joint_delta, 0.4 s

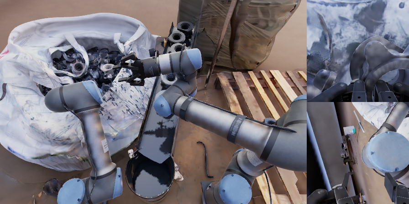R joints -42 -89 -105 -2 129 90, 365 129 733, 1 98 -21, -19 -20 -96, 53. L joints -74 -141 -87 -222 -90 -196, 509 350 71, 0 0 -100, 53 -85 0, 11. Camera -123 -14 1148, 63 0 -78, -2 -100 -2

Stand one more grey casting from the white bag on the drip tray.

R500500500501500501501 L492500521485480492489
